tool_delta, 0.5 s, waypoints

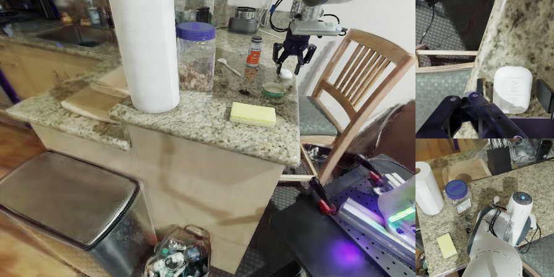R 309 292 718, 2 100 -2, -100 2 -1, 62. Camera 313, 3 66 75, 100 -5 0

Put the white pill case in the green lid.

R495505507498498504460
